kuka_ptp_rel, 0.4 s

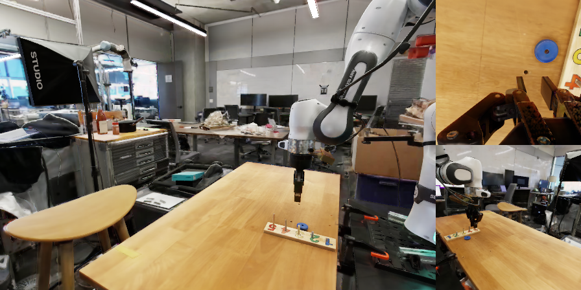R joints 2 2 4 -159 1 161 -5, 382 40 98, -1 1 -100, -16 99 1, 21. Camera 253 824 443, 50 -84 -20, -86 -51 0

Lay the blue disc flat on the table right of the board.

PTP_REL {A1 1.30, A2 -0.70, A3 1.55, A4 -1.75, A5 -0.23, A6 1.00, A7 -12.31}
GRIP(79.9)
